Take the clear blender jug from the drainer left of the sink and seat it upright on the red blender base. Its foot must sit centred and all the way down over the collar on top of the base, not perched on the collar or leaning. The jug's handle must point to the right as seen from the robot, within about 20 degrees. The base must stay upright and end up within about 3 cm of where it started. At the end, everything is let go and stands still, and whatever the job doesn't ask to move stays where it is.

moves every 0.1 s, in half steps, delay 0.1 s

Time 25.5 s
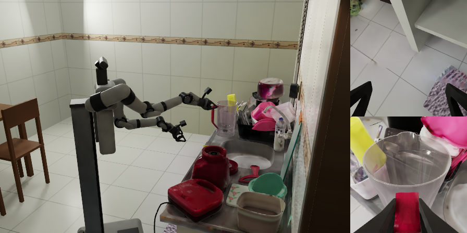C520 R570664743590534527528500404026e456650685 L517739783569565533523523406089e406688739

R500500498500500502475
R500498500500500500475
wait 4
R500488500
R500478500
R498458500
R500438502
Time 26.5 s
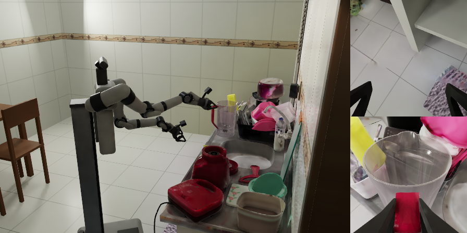C520 R569663741589537526528500404026e456649685 L517739783569565533523523406089e406688739

R499408504
R499378504504498493490
R496354493506492491490e514476493
R490348481504486491490e520482485
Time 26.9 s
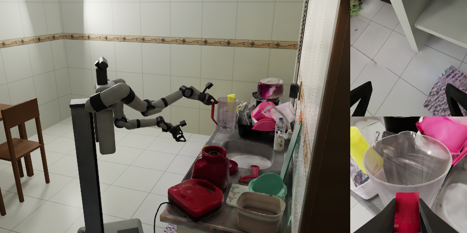C520 R569649740588538528530501405026e458647684 L517739783569565533523523406089e406688739

R492368449502486492490
R490390427501488494490
R488420410501488494490
R486434401501488494490
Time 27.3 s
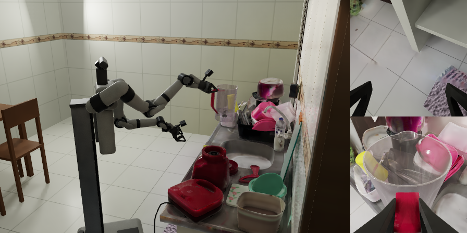C520 R566629726585537537539501408026e462649677 L517739783569565533524523406089e406688739

R485450395501488494490
R484458391500488494490
R485462387500488494490
R486464385500488494490
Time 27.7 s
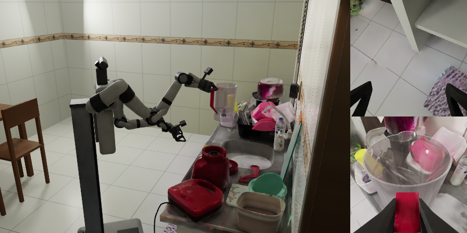C520 R563624708582537545547501412026e466654663 L517739783569565533524523406089e406688739

R485462389500486494490
R483462390500486494490
R483462390500488494490
R483464390500488494490
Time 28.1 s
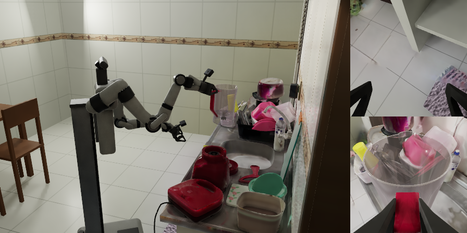C520 R559620681577536553557502418026e468656639 L517739783569565533524523406089e406688739

R483468390499486496490
R483474388499486496490
R483474388499488496490
R483474390497488495490
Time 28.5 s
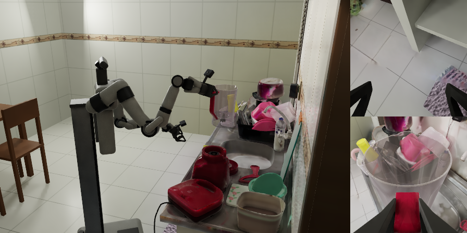C520 R556617658571535561564503423026e466653619 L517739783569565533524523406089e406688739

R482474392497486495490e464470398
R483478388499488496490e459468403
R484482384497488497490
R484484386497488497490
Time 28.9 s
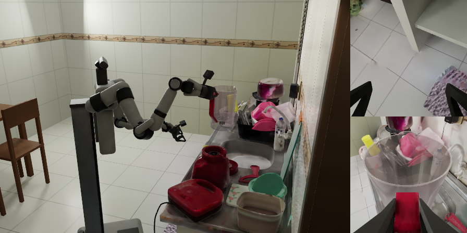C520 R553613638566534567571502429026e459649602 L517739783569565533524523406089e406688739

R481486388499488498490
R479486387499486498490
R477488389498486500490
R477488389498488500490
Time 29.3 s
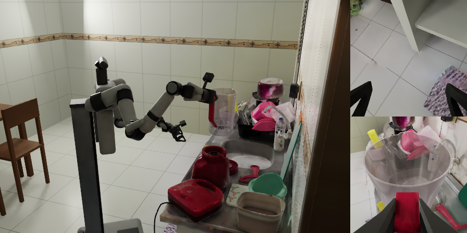C520 R549611615559534573577501437026e452643591 L517739783569565533524523406089e406688739

R476488391499488498490
R474488390499486498490
R475490397499488498490e475442469
R477490403499490498490e478436472
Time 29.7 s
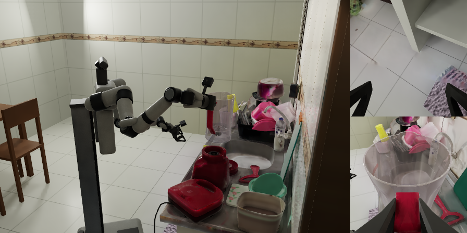C520 R544611590551534579584501445026e447634584 L517739783569565533524523406089e406688739

R479488420498490500490
R482486433499492498490
R486476451499496496490
R485470461
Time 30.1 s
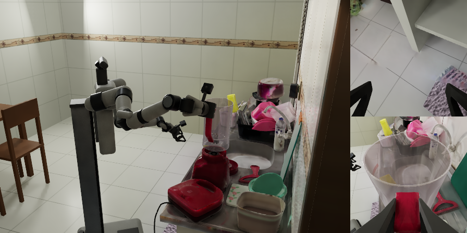C520 R541614575547535581586503449026e444624580 L517739783569565533523523406089e406688739

R490472475
R492476482
R495478495
R496478501500498494490
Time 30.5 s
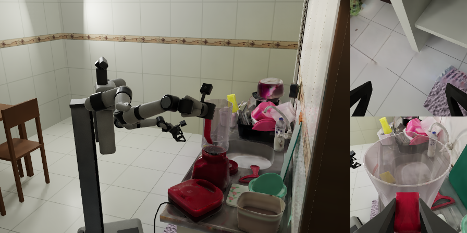C520 R539613571547536581586503449026e443618579 L517739783569565533523523406089e406688739

R497478503501498494490
R499484504
R499486504
R499482504
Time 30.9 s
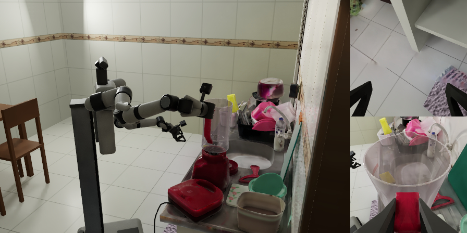C520 R539612571547535581586502449026e443618579 L517739783569565533523523406089e406688739

R500482502
R500488502
hold
hold
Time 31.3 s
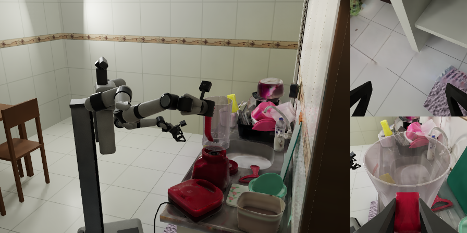C520 R539610571547534581586500449026e442617579 L517739783569565533523523406089e406688739

hold
R496506499
R494512500
R495516503
R497518503
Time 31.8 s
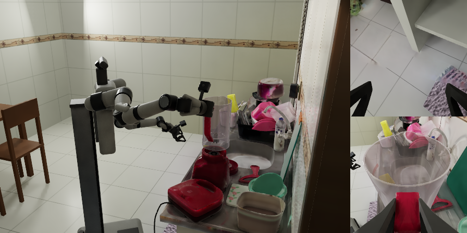C520 R538611571548534581586500449026e442619579 L517739783569565533524523406089e406688739

R496516501e487502493
R496514501e485498492
R499520498
R500516498
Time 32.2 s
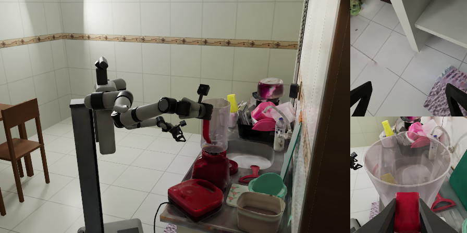C520 R537614571547533582586501450026e440621578 L517739783569565533524523406089e406688739

R502512500
R502512499
R502514499
R502514499
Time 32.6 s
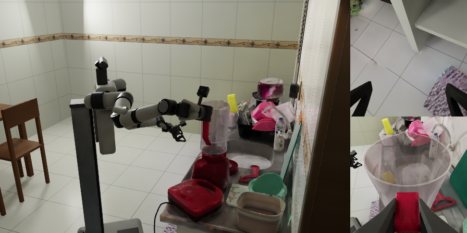C520 R537616571547533582587501450026e439622578 L517739783569565533524523406089e406688739

R502516499
R503518497e493496496
R503516497e493494496
R501516496
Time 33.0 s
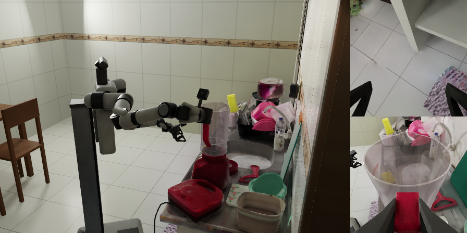C520 R537618572547533582587500451026e438624577 L517739783569565533524523406089e406688739

R503520495
R503522497
R503526497
R503532495
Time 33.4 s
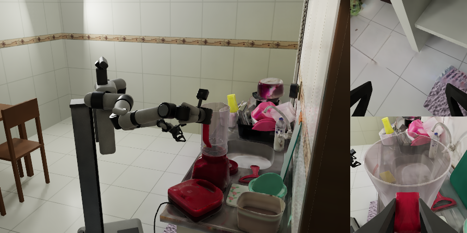C520 R537618572547532582587499450026e438624577 L517739783569565533523523406089e406688739

R503534495
R501530496
R500520498
R502512500e495494497
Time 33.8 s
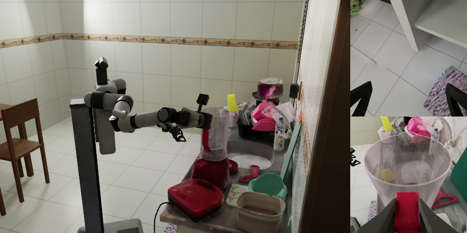C520 R537624571547533582586501450026e437626577 L517739783569565533523523406089e406688739

R502516499e495494497
R500520498
R500514498
R500508498
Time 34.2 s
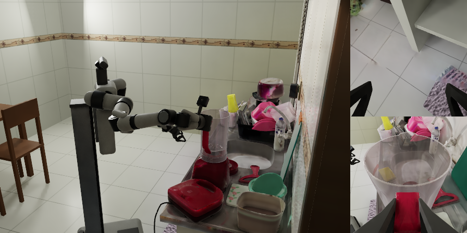C520 R537626571547534581586501450026e437627576 L517739783569565533523523406089e406688739

R502506499
R502506499
R500504498
R500504500
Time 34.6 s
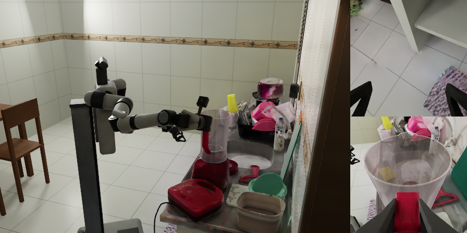C520 R537626571547533582586500450026e436627576 L517739783569565533523523406089e406688739

R500504498
R502504499
R502504499
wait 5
R500498500498500500533
R500498500498500500533
R498502500500500502528
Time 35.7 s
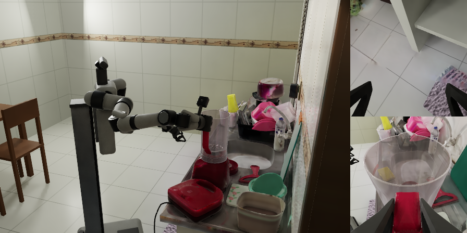C520 R537626571548534581586500449051e436627576 L517739783569565533523523406089e406688739

R498502500500500502508
hold
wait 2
R488488481500504500500
R478478464500508500500
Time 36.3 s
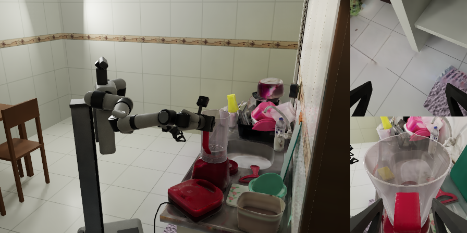C520 R537626571548534581586499449058e436627576 L517739783569565533523523406089e406688739

R485484471
R482490475503506503500
R473482468501508502500
R465466466502510500500
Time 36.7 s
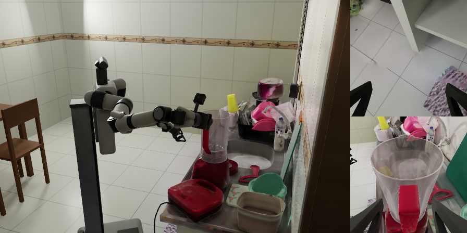C520 R533621565552534579584499445058e435628576 L517739783569565533524523406089e406688739

R463466476501510502500
R476488488501506502500
R493506496
R500512500
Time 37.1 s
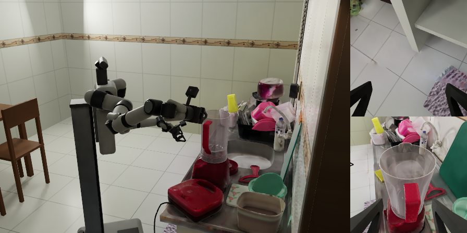C520 R528614561557533575580498441058e433629576 L517739783569565533523523406089e406688739

R498506500
hold
R499506498
hold
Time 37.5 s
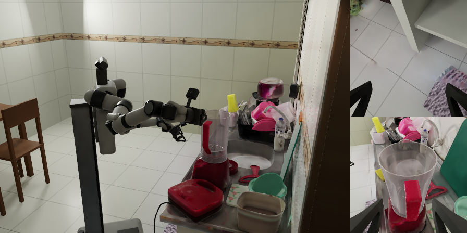C520 R527615561556534576581499441058e433630576 L517739783569565533523523406089e406688739

hold
hold
hold
hold
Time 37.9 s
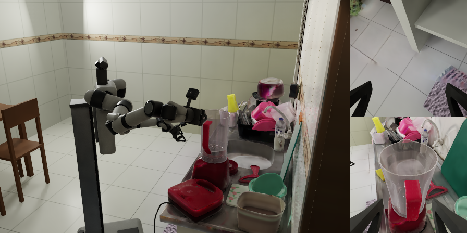C520 R527615561556534576581499441058e433630576 L517739783569565533523523406089e406688739

hold
hold
hold
hold
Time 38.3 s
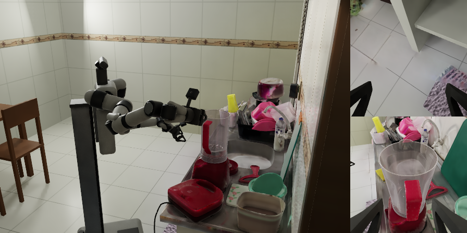C520 R527615561556534576581499441058e433630576 L517739783569565533523523406089e406688739

hold
hold
hold
hold
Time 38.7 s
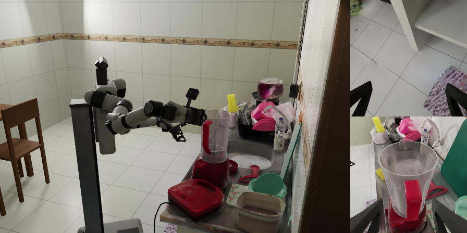C520 R527615561556534576581499441058e433630576 L517739783569565533523523406089e406688739

done
